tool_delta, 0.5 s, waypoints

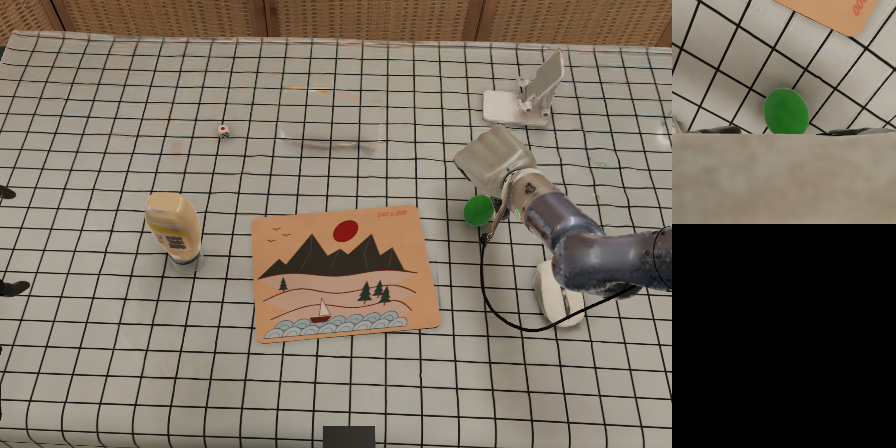R 214 777 522, 1 100 0, -49 0 87, 66, tips -18 88 127, -32 142 142, -36 80 97, -44 81 71, -62 81 66. L -394 666 382, 38 75 54, -12 -54 83, 98, tips 4 71 140, 17 156 145, 22 76 85, 36 80 71, 53 80 66. Camera 845, -1 85 52, 100 1 0

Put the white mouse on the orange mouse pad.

R500499489500501503507t500500500i500499500 L500500500500500500505t500500500i500500500
